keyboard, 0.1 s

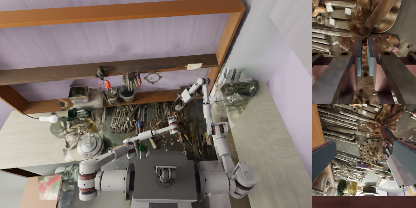R 168 1125 728, -39 92 -2, 33 12 -94, 78. L 120 1305 651, 7 91 40, 17 38 -91, 7. Camera 1351, -1 83 55, 100 1 0

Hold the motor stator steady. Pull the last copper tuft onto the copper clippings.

L> f1 x7
